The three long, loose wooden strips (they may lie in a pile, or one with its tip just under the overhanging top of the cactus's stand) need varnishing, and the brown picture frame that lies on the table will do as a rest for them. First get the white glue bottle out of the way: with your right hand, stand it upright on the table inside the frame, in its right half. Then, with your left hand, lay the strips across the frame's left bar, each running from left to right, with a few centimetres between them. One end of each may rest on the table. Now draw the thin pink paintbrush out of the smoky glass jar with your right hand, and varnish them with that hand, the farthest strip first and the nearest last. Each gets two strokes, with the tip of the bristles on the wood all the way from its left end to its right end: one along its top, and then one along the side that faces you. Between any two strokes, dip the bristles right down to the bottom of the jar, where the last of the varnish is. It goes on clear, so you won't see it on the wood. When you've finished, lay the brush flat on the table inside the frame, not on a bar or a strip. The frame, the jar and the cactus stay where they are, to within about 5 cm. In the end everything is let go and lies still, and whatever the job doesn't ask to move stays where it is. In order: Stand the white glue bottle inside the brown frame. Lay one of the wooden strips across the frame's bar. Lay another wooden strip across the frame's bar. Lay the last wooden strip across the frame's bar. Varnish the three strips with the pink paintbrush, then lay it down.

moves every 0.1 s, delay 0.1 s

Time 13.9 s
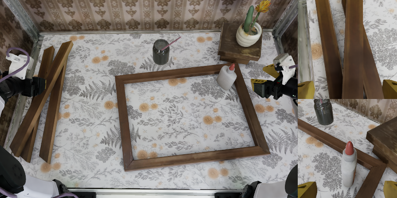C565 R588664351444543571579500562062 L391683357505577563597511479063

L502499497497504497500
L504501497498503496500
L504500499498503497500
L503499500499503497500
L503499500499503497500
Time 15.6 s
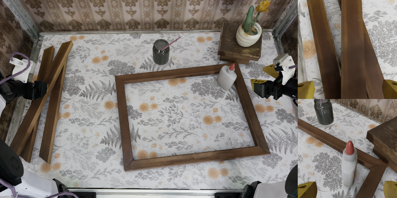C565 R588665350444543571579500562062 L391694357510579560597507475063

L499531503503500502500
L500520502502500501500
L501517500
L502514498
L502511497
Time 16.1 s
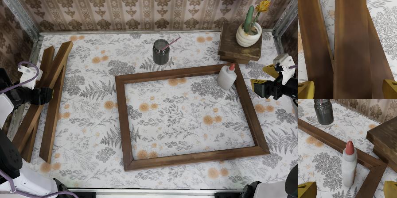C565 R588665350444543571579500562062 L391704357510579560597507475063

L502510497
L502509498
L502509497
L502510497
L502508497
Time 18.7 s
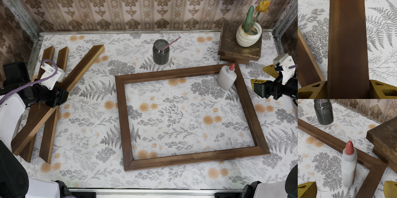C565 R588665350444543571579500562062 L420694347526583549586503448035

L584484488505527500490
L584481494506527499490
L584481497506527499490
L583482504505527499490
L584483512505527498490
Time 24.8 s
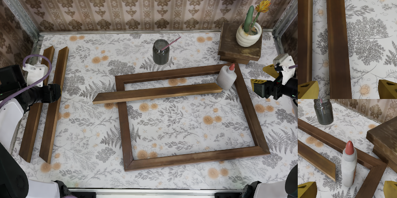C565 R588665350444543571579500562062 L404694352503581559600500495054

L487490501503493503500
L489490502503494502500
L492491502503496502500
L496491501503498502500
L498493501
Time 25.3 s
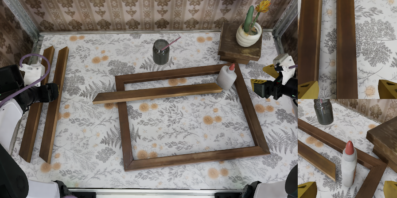C565 R588665350444543571579500562062 L401692353498580560600502501054

L499496501
hold
L501502500
L501502500
L501502500
L501502500
L501502500
L501502500
L501502500
L501502500
L501502500
L498520506503500501500
L495539513507500502500
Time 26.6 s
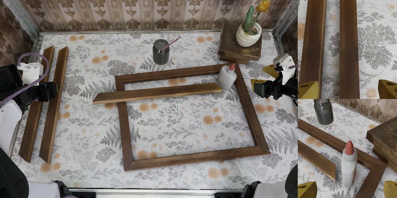C565 R588665350444543571579500562062 L400691354497579562600503501054

L497555509504500501500
L499561503500500500500
L500545502500500500500
L500532502501501500500
L501522500500501500500
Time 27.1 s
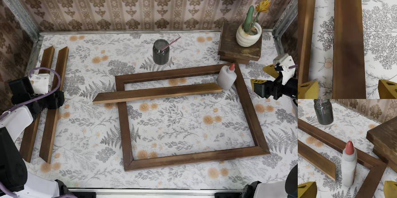C565 R588665350444543571579500562062 L400710354497579562600503501054

L502520497498501499500
L503516495
L503514495497501499500
L503513495497501499500
L503513494497501499500
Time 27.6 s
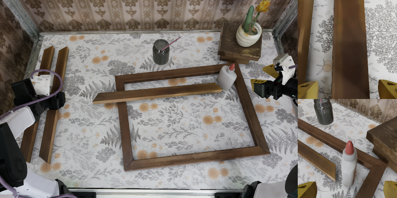C565 R588665350444543571579500562062 L400712355497578563600503501054

L503513494497501499500
L503514494497501499500
L503512495497500499500
L502507497
L501502499
hold
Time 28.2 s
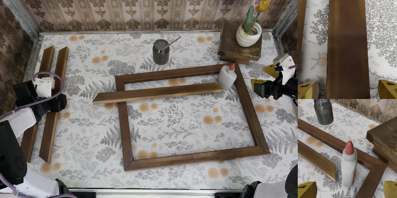C565 R588665350444543571579500562062 L400715353497579561600502501054

hold
L501500500500500500460
L501500500500500500460
L500500500500500500465
L500500500500500500465
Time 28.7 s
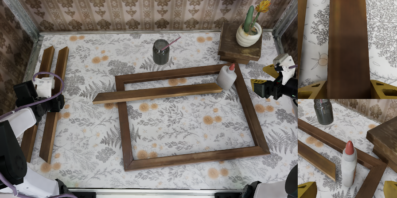C565 R588665350444543571579500562062 L400715353497579561600503501036

L500500500500500500465
L505478492495501498490
L510457483491502496490
L528439483493510498490
L545427486498518500490
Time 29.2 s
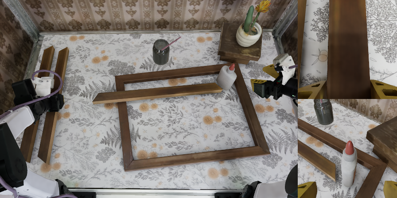C565 R588665350444543571579500562062 L401712351499583556600501501036

L564431489503527501490
L576439489504532501490
L581449485504534500490
L582455483504535500490
L581458485506535499490
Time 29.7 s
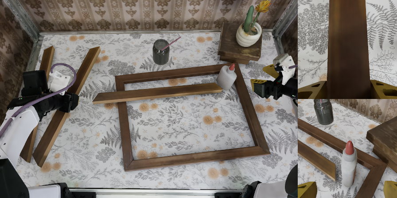C565 R588665350444543571579500562062 L427696343516585550595501468036

L581458488507534498490
L582461491508535498490
L583463492509535497490
L585470494508535496490
L586479495505535496490
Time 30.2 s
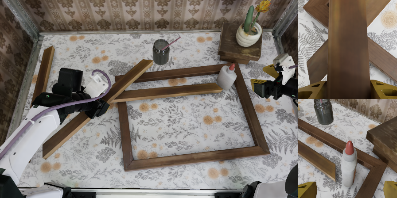C565 R588665350444543571579500562062 L460690335536585539571503430036

L585488497503534497490
L584491498502534496490
L577490500503531496490
L572490501503528495490
L565490502503525495490
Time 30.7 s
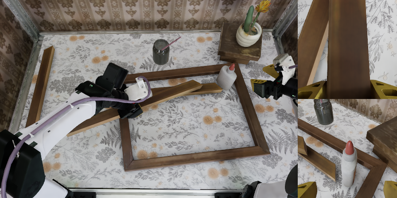C565 R588665350444543571579500562062 L493695331548586519533502406036

L561491503502523495490
L552497506503518494490
L546503509505515492490
L532512507504510492490
L526515509505507492490
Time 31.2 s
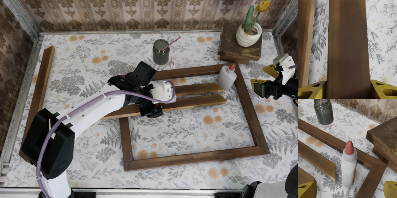C565 R588665350444543571579500562062 L509704332550586508514501401036

L519512507504505492490
L514513502502505493490
L510509498501505495490
L507506496500504496490
L505502495499504498490
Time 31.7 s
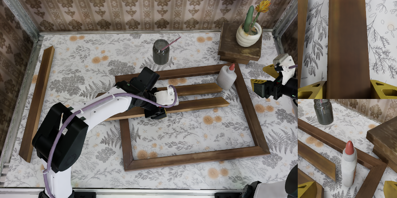C565 R588665350444543571579500562062 L512711334553584510513504401036

L504500495499503498490
L504500495498503498490
L504500495498503498490
L504500495498503498490
L504500495498503498490
L504500495498503498490
L504500495499503498490
L504500495499503499490
L503500496499503499490
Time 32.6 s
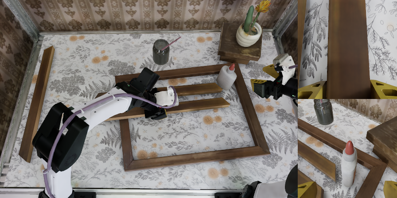C565 R588665350444543571579500562062 L512711334554584509512503401036

L502500497
L502500498
hold
hold
hold
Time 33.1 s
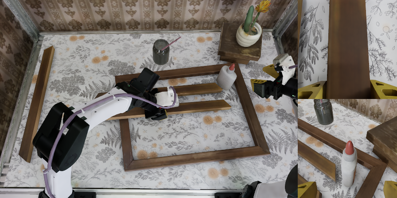C565 R588665350444543571579500562062 L513711333555583508510503401036

L500500499499500500519
L500500499499500500519
L500500500500500500518
L498499503
L496498505502497502500
L496498505501497502500
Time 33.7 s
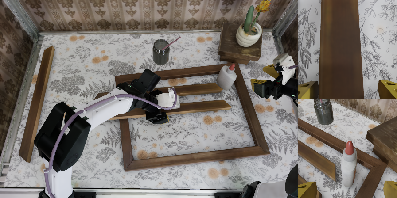C565 R588665351444543571579500562062 L514712331556583505508501400054

L496497505501497502500
L487474502499495503500
L477451499497493505500
L461441509501485501500
L445436522507478496500
L423455523506471496500
L409481515502469499500
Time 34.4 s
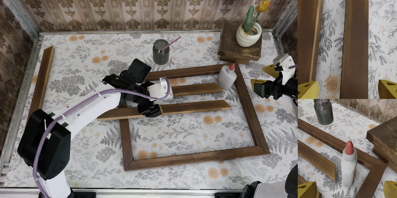C565 R588665351444543571579500562062 L500694336555582517524504403054

L407498509500469500500
L410499509501469500500
L413493511503469499500
L414489514505470498500
L413489514506470498500
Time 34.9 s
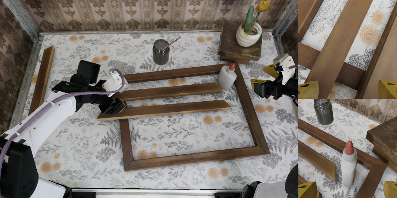C565 R588665351444543571579500562062 L463695341544583534560501420054

L413492512505470499500
L414492511505470499500
L415491511505470499500
L413491510505470499500
L412491510505469499500
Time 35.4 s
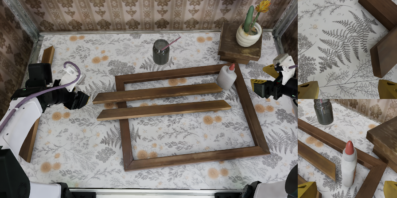C565 R588665351444543571579500562062 L427694347527582550587502451054

L412491511505469499500
L412490515505469500500
L415491517505471500500
L419491515504473501500
L440492511504480501500
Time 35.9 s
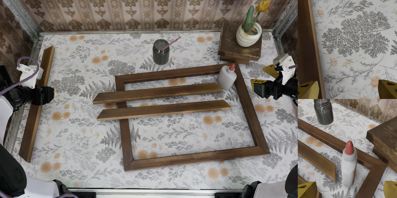C565 R588665351444543571579500562062 L393693352507581558599501487054

L458493509504486502500
L478494506503492502500
L486494506503494501500
L489494505503495502500
L489494505503496502500
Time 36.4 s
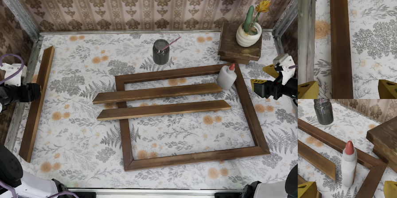C565 R588665351444543571579500562062 L385693353502581559600501495054

L489495505503496502500
L489495505503496502500
L490495504502496502500
L493496503502497501500
L496498502
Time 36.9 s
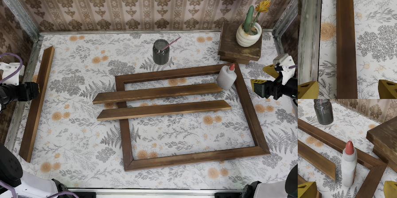C565 R588665351444543571579500562062 L383692354499580560600502498054

hold
hold
hold
L501501499
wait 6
L496520505502501502508
L492539511505501504508
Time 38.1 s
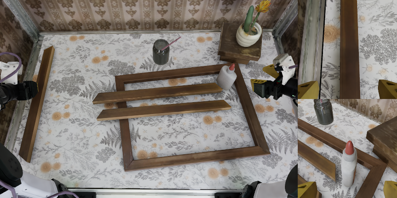C565 R588665351444543571579500562062 L382691355498579562600503500056

L494555507503501503500
L498559499500501501500
L500542498501501501500
L500528500502501502500
L501518500502501501500
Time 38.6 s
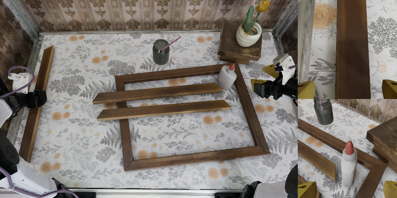C565 R588665351444543571579500562062 L381711355498580561600502500062

L503515497500501500500
L504512496
L504509495
L504509495
L505509494
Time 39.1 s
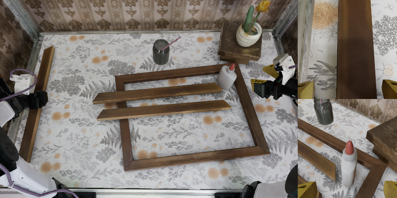C565 R588665351444543571579500562062 L380713356498578562600503500062

L505509494
L505509494
L504507495
L503504498
L502501499
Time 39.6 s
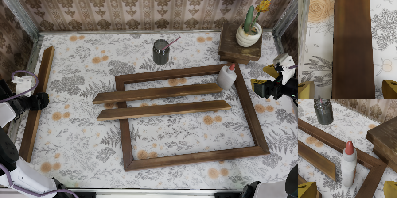C565 R588665351444543571579500562062 L381715355498579561600502500062

hold
hold
L501500500500501500460
L501500500500501500460
L501500501500501500460
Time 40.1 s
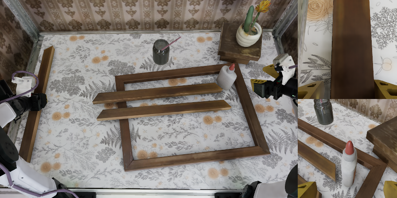C565 R588665351444543571579500562062 L381715354498579561600502500039

L500500500500501501465
L500500500500501501465
L500500500500501501465
L505478493496501498490
L510456487493501496490
L527440487495508498490
L542427489499514501490
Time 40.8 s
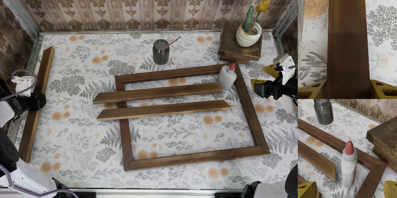C565 R588665351444543571579500562062 L383713352501582557600499499036

L559431489503519503490
L573437490505523503490
L580447487505524501490
L582458480504524500490
L583468476502524499490
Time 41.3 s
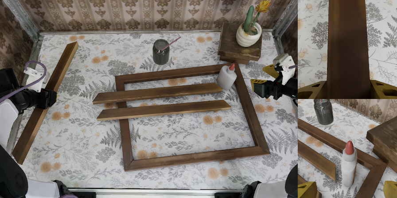C565 R588665351444543571579500562062 L406695347512583555596503474036

L584472475501525498490
L584473477502525498490
L583473478503524498490
L583476478504524498490
L581478479504523498490
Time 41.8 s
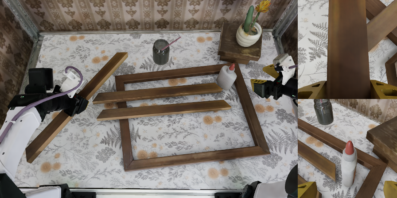C565 R588665351444543571579500562062 L441690337531584545580502440036

L580481479504522498490
L579482481504521498490
L579484483504521498490
L579486488504521497490
L577487493504519496490
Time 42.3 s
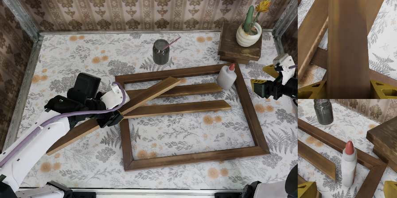C565 R588665351444543571579500562062 L477692322545586524546501411036

L576485495506518495490
L570484497506517494490
L566484498506516494490
L561486500506514493490
L559488500506514492490
